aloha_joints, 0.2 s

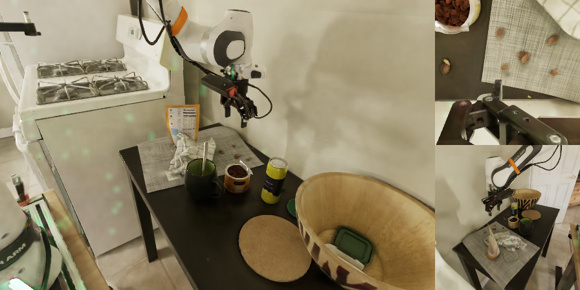R joints 3 25 -1 -106 0 137 12, 665 33 166, 9 0 -100, 16 99 2, 89. Camera 105 -426 519, 61 59 -53, 72 -70 5
[0.061, 0.440, -0.013, -1.850, -0.004, 2.394, 0.207, 1.00]

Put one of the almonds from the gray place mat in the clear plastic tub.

[0.075, 0.515, -0.021, -1.798, -0.020, 2.414, 0.232, 1.00]
